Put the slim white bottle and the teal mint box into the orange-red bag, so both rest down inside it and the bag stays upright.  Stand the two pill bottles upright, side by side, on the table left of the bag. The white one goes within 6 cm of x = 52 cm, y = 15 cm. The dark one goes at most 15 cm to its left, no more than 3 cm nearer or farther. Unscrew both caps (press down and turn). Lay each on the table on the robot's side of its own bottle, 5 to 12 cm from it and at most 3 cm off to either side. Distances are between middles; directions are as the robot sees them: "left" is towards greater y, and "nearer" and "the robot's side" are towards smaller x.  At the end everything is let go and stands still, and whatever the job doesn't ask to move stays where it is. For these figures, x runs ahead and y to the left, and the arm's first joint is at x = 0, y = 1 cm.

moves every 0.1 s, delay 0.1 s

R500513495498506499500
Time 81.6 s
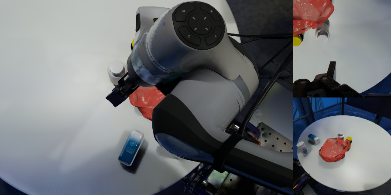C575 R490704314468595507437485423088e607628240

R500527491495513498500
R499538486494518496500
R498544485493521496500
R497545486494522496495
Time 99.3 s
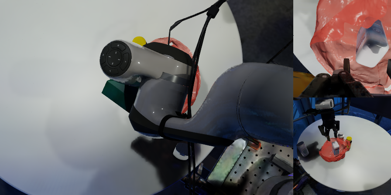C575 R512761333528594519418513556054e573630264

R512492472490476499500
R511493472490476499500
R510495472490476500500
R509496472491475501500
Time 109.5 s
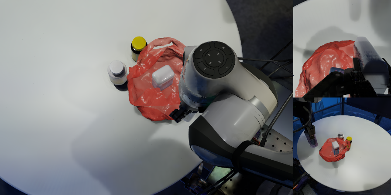C575 R526747311497600499428498430030e610629242

R496509542500507497490
R496509539501506497490
R496509539501506498490
R496508533501505498490
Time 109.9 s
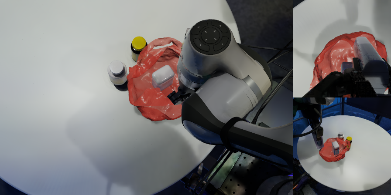C575 R527748320499600498423498436030e603627246

R496510530501505498490
R496512527501504499490
R495513526502504499490
R495513525502503499490
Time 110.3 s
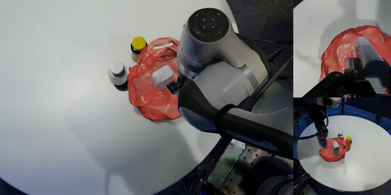C575 R527748325499600498420499440030e599627249

R495512523501503499490
R496512523501503499490
R496511523501503499490
R496511521501503499490
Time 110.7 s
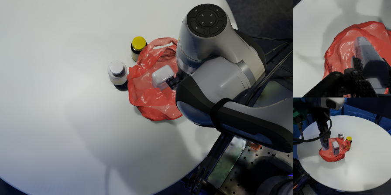C575 R527750328500600499418499442030e597627251

R495510518
R495509516
R495508514
R495507514
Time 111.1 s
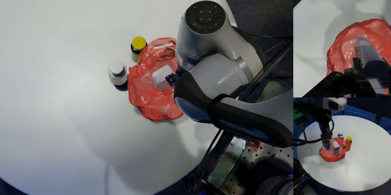C575 R527751330501600498417500444030e595627253

R496507513
R496507511
R497506508
R498503504
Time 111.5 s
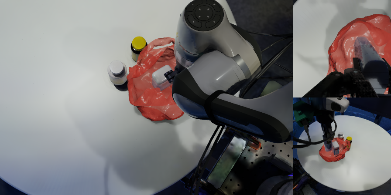C575 R526752332500600499417500445030e593627254

hold
R499499499
R499498498
R500498497
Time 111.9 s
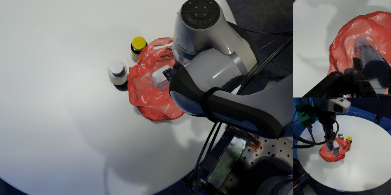C575 R525753333501600499417501445030e591627256

R500498497
R501498498
R501498498
R502498498
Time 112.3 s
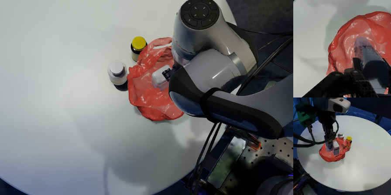C575 R525753333501600499417501445030e591627256

R502498498
R502499498
R502499498
R502500498
R502501497
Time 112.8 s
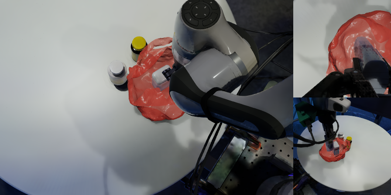C575 R525752333500600500417500444030e592627256

R502501497
R502501498
hold
hold
hold
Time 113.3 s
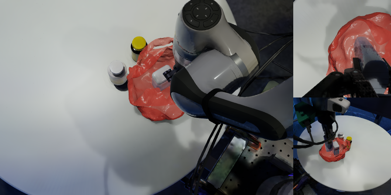C575 R526752333501600499417500444030e592627255

hold
R500514500
R500528500
R499540501
R498546503
R496541504
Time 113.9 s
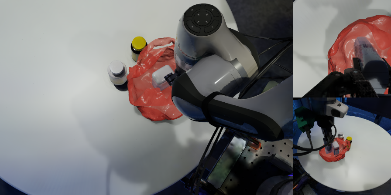C575 R527758332501600500417500444030e590627257

R495536505
R494531506
R494527505
R495524505
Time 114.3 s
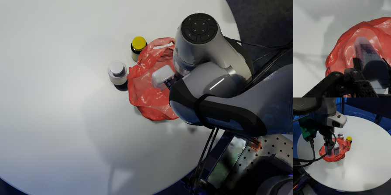C575 R527767332501600499417501444030e584628261

R495521504
R496516504
R496515503
R496515503
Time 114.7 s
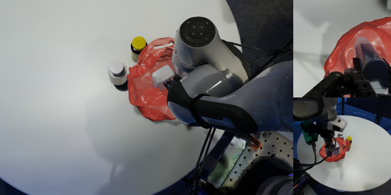C575 R527771332501600499417501444030e581629264

R495516503
R495517503
R496514503
R496512503
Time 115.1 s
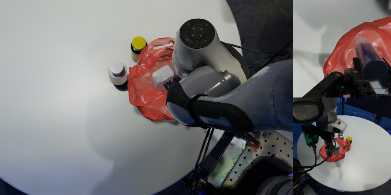C575 R527774332501600499417501444030e579629265

R496509503
R496508503
R496508503
R496508503501501501515
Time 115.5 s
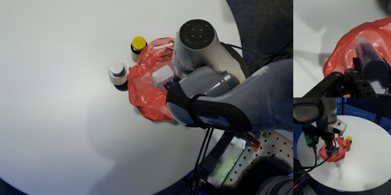C575 R527774332501600499417501444030e579629265

R496508502501501501515
R497508501500500500515
R499506500500500500508
R499502500
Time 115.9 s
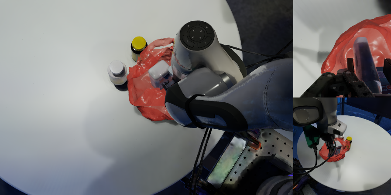C575 R526776333500600500417500444045e577630266

R499498501
R498496500
R499496500
R499496500
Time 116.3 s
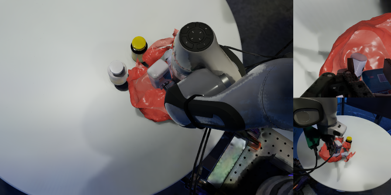C575 R526777333500600500417500444045e576630267

R499496500
R500496500
R500497499
R501497499
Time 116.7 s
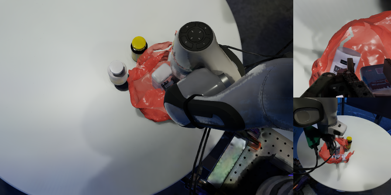C575 R525777333500600500417500444045e576630267

R502498498
R502499498
R503500498
R503501498
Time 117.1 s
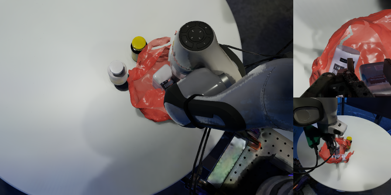C575 R525776333500600501417500444045e577630267

R503500498
R502500499
hold
hold
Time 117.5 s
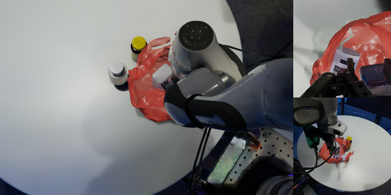C575 R525776333500600500417500444045e577630267

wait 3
R500486499
R500471499
R497459503500498500500
R494452509501495500500
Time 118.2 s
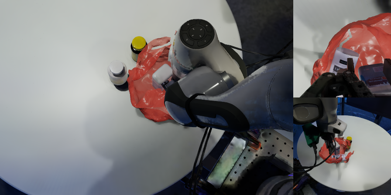C575 R525771332500600498417499444045e580629264

R485457520502493499505
R478466528502492499505
R472479535501491498506
R468490539501490497500
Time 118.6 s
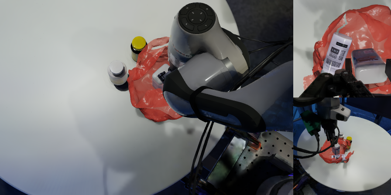C575 R521759335498600499420498440050e585628261

R463500542501490497500
R460507543500490497500
R458512543499491497505
R457514544499491497505
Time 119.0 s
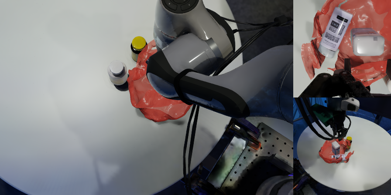C575 R511755345498600500427499431054e578630266

R467514535499493497500
R470516533500494498500
R473516530500494498500
R474515529500494498500
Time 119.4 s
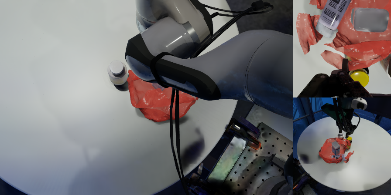C575 R504757352499600500432499427058e570633271

R479514524499496498500
R482517520499497498500
R485519517500497499500
R487520516500497499500
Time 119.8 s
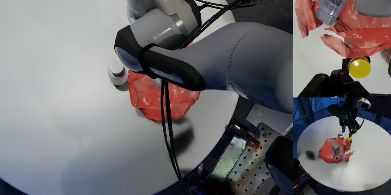C575 R500758357499600500435499424058e565636275

R487519515500497499500
R487518515
R487518515501497499500
R488518514
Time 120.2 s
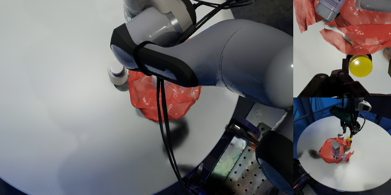C575 R498761359500600499437499422058e562638278

R488517514
R490515513
R491513512
R492511511
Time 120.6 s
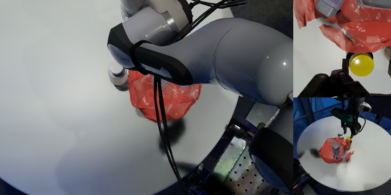C575 R497763359501600499438500422058e561639279

R492510510
R492510510
R493510509
R495508507
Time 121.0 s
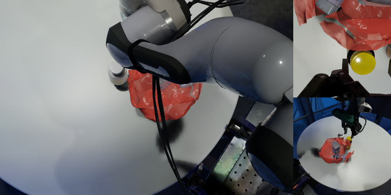C575 R496764361501600500438500421058e560640280

R497505504
R499501502
R500498500
R500497499
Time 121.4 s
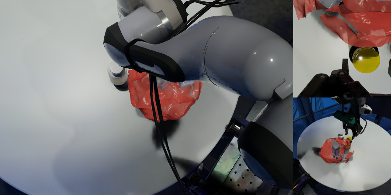C575 R495766362501600500438501421058e558641281

R501497498
R501498498
R502498498
R502498498
R502498498
R502498498
R502498498
R502498497
R502499497
R502500497
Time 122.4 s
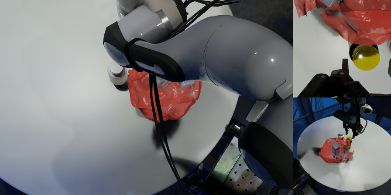C575 R494766363500600500438501421058e558641281

R502500497
R502501498
R501500498
hold
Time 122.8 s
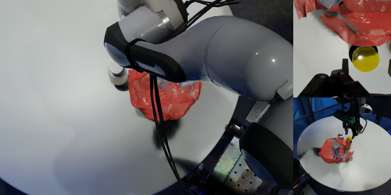C575 R495766362501600500438500421058e558641281

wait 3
R499505500
R499510500
R499513501
R498514502
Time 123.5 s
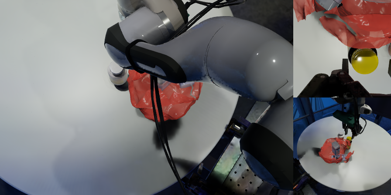C575 R495766361501600500438500421058e558641281

R497514504
R496516505
R496517506
R496516506
